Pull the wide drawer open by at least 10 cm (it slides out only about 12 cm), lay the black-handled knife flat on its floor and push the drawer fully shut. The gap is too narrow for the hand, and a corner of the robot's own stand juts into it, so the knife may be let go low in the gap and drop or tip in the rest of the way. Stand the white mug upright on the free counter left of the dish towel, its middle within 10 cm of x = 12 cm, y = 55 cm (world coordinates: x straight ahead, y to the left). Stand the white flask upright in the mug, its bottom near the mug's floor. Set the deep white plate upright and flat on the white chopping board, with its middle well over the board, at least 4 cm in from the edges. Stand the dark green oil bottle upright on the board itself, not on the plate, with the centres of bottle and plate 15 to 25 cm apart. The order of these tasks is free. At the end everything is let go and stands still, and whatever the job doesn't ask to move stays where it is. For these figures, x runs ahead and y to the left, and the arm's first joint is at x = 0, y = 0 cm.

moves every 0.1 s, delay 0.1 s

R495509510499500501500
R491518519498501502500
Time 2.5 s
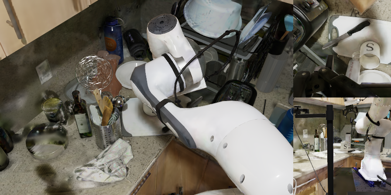C547 R527671415519594528404524485088e559613284

R486526529497501503500
R483531536497501504500
R481531539497502505500
R481530541497502505500
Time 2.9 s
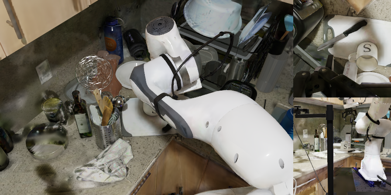C547 R525679421517595526404521484088e558610292

R481528542497503505500
R480527543497503505500
R480527543497503505500
R480527543497503505500
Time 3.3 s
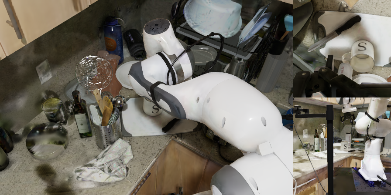C547 R520688430513597522403517484088e556606305

R480527543497503504500
R481527544497503504500
R481527544497502504500
R482527545498502504500
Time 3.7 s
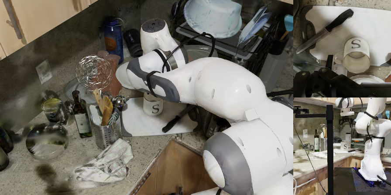C547 R514697439509598518402512485088e554605320

R482528546498502504500
R482528546498502503500
R482528545498502503500
R482528546498503504500
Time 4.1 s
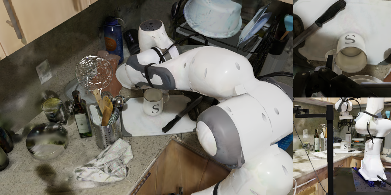C547 R510706449505599514401507486088e553607335

R483526544498503504500
R485523540498502503500
R487519536499502503500
R490511527
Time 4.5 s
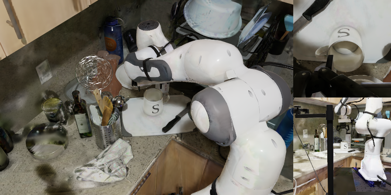C547 R505715459502599510401504487088e552610349

R492508523
R494506521501502501500
R494505519
R494505518501501501500
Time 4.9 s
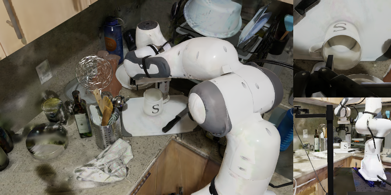C547 R503719463501600509401502487088e552613356

R494505516
R494504516500501501500
R494504515
R495503515
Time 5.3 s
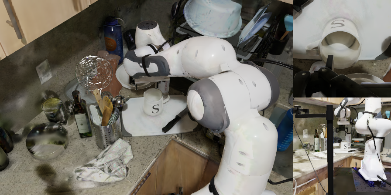C547 R502721466500600508401501488088e552615359

R496502512
R497500509
R498498507
R498497506
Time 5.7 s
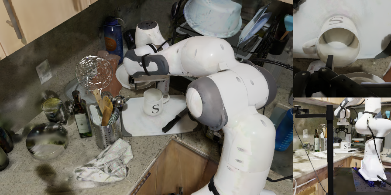C547 R501723468499600507401500488088e552617361

R499497506
R499497505
R499498504
R499499503
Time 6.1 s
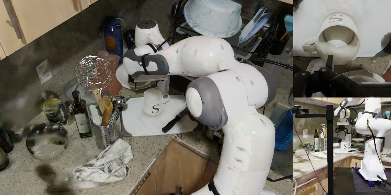C547 R501722469499600508401500488088e552617362

hold
hold
hold
R501499498
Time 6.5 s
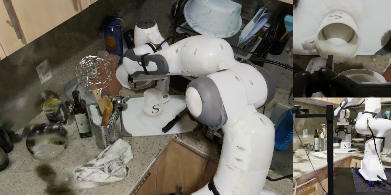C547 R500722470499600509401500488088e551617362

R501499498
R501499498
R501499498
R501499498
R501499499
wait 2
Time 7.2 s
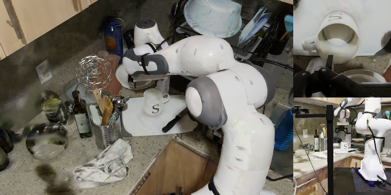C547 R500722470499600508401500489088e551617362

R499511500500500500460
R497524500500500501460
R496535501500500501460
R495543503501500501469
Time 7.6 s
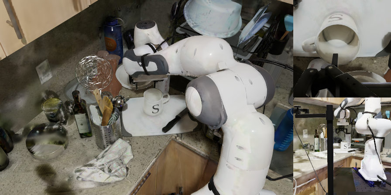C547 R501724469500600507401501489070e551618363

R495544505502500501479
R496543506502500501490
R497541506
R498538507503500501500
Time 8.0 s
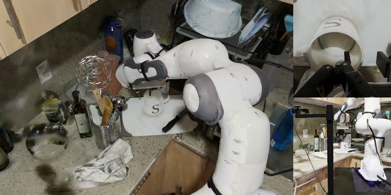C547 R500735469500600506401501488044e551621368

R499528506503500501500
R499518505503500501500
R499509504503500501500
R500504504503501501500
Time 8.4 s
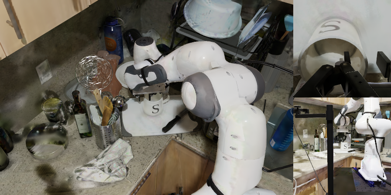C547 R499743470500600506401500488044e550624372

R500503504503501501500
R500503502
R500503500
R501502498
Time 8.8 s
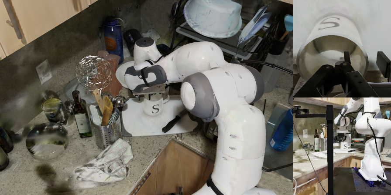C547 R499743471499600508401500489044e550625372

R501501498
R501500499500500500460
R501499499500500500460
R500498499500500500460
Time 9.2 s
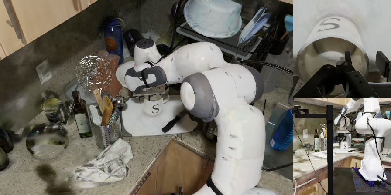C547 R499744471499600508401500489037e550625372

R500498499500500500469
R500498499500500500479
R500498499500500500489
R500499499500500500494
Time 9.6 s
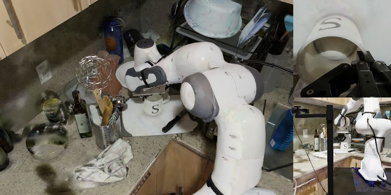C547 R499744471499600508401500489006e550624372

R500499499500500500494
R500499499500500500494
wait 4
R500491497
R500483494
R500474491
R499466489
R499471490
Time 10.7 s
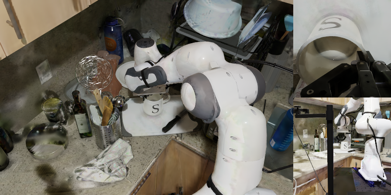C547 R499741470499600509401500489006e550623370

R500479491
R501488493
R501493495
R500496497
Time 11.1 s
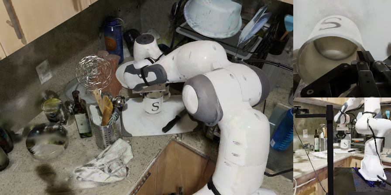C547 R499736468499600510401500490006e550620366

R500497500
R500497501
R501498502
R501498503
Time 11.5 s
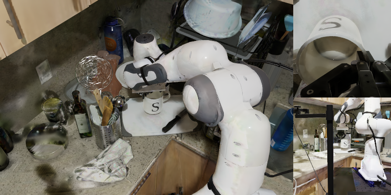C547 R499735467499600509401500490006e551620366

R500499503
R499499502
R498500502
R498500502
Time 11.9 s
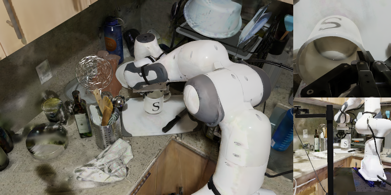C547 R500735468499600509401500489006e551620366

R499501502
hold
R499502501
R499502501
R505497489500503500494
R510493477500506500494
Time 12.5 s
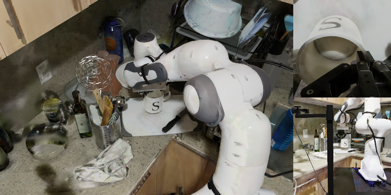C547 R499735468499600509401500489006e551619365

R515489464500510499494
R520485454501514499494
R521483447501516498494
R521482443502518499494
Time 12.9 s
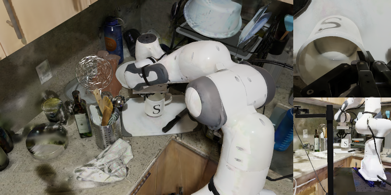C547 R501733461499600507400499496006e551616360

R519484442502520499494
R517486441503521499494
R513488442503522499494
R510490443503522499494
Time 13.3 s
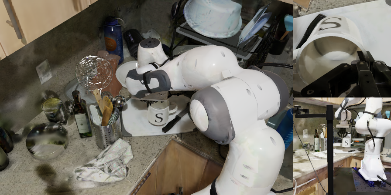C547 R505729447501600505401500513006e552610347

R507491443504523499494
R505492444504524499494
R502492444504524499494
R500492445504524499494
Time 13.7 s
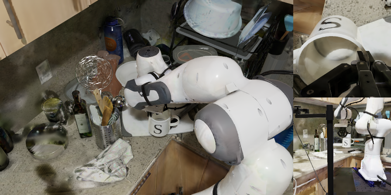C547 R506727432503600505405501532006e552607334

R497492446504523499494
R495493447503523499494
R492493448503522499494
R489493450503521499494
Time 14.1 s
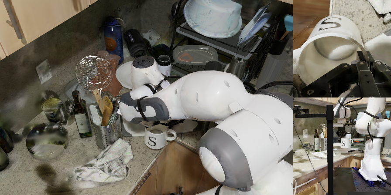C547 R502726418504600505414501551006e552605322

R485493453503520499494
R482493456503518499494
R478494460503517499494
R475495463502515499494
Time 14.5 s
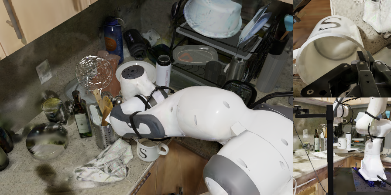C547 R496724404505600505423501564006e552606312

R472496466502514499494
R469496470502512500494
R466496474502511500494
R462494477502510500494
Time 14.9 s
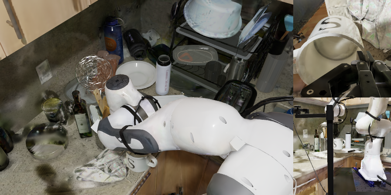C547 R486724394507600505430501571006e551606308

R459494481501508500494
R456495483500507500494
R454497485500506500494
R453499487499506500494
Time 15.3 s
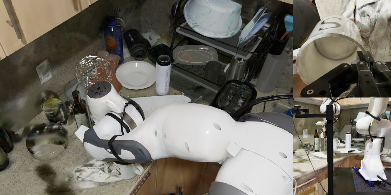C547 R475722386507600506433500574006e550606308

R453500488500505500494
R453500489500505500494
R453500490500505499494
R453499490500505499494
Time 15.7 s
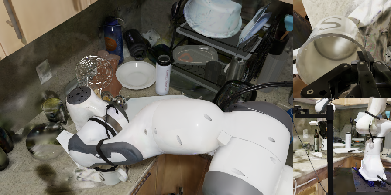C547 R461722381506600506435500576006e547606314

R452499490499505500494
R451500490499506500494
R450500490499506500494
R449501489499505500494
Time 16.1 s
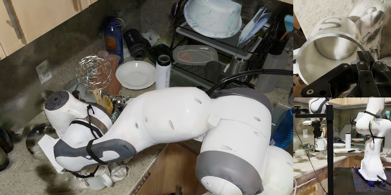C547 R449721376507600507436500577006e543607324

R448507488499505500494
R449512487499505500494
R454524488498505500494
R458533490498504500494
